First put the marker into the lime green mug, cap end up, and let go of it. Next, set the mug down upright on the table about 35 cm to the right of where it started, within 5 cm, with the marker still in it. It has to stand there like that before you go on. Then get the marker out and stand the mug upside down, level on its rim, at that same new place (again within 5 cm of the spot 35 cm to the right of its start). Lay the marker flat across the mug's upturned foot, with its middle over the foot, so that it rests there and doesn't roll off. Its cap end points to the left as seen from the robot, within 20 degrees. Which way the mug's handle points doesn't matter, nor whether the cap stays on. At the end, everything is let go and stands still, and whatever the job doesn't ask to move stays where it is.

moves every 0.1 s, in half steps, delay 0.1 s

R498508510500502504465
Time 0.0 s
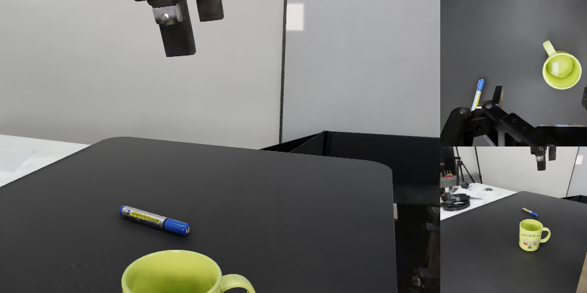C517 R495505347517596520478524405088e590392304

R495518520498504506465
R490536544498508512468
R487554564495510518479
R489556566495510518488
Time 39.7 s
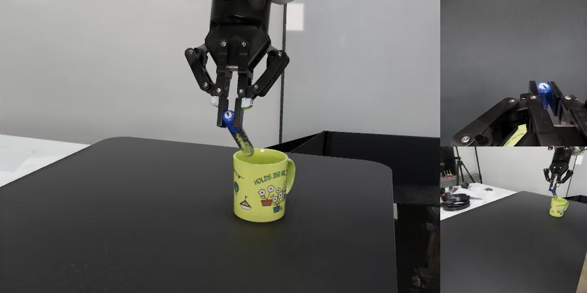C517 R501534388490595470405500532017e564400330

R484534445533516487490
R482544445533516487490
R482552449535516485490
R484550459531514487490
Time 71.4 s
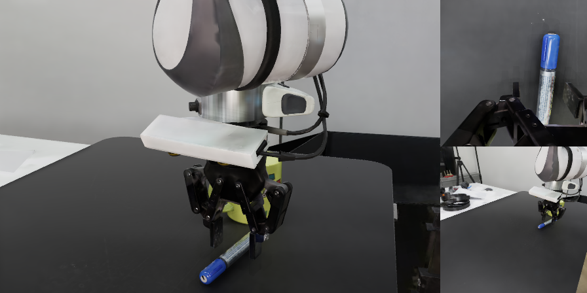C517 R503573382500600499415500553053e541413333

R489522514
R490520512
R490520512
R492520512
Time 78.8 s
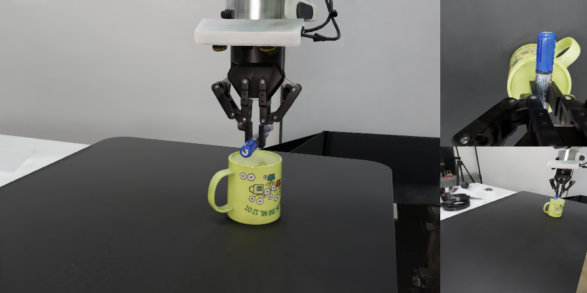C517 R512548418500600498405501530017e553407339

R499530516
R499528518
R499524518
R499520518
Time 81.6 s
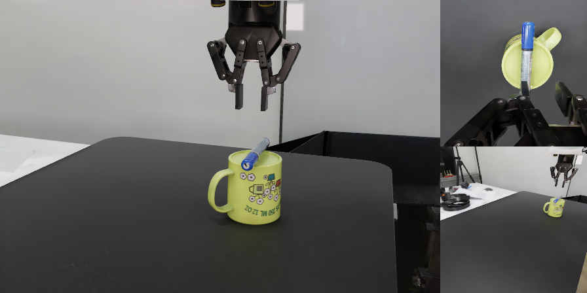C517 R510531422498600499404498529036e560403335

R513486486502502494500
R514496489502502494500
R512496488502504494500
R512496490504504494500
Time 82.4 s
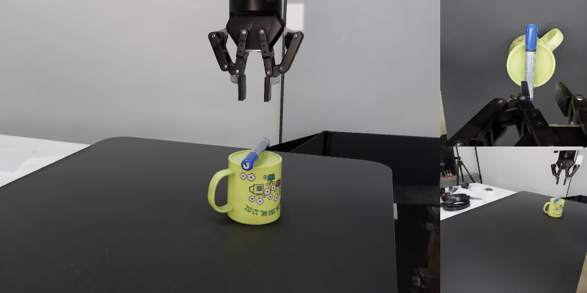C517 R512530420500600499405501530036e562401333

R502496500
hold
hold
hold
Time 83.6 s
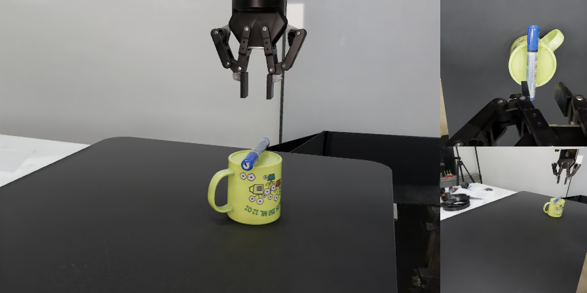C517 R512529420500600499405500530036e563401333

R498502504
R498502502
hold
hold
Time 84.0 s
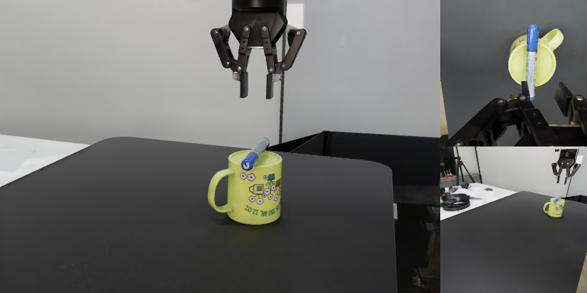C517 R512529420500600499405500530036e563401333

done
